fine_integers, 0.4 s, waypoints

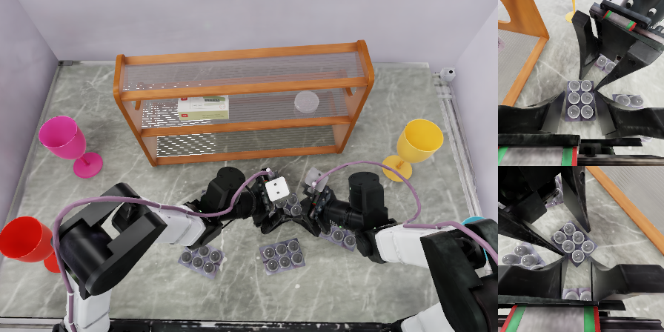R 293 -117 19, 40 78 -48, 89 -46 -2, 43. L 303 -80 34, 28 -90 -34, -96 -29 -1, 66. Camera -4 -7 852, 44 1 -90, 2 -100 -1
29268,-11719,1929,-19868,-11911,-11671,4252,30285,-8015,3443,17076,-12722,12136,6581

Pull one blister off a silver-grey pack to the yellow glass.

29692,-11461,2382,-19814,-11843,-11789,4148,29851,-7864,2662,17174,-12706,11768,6584
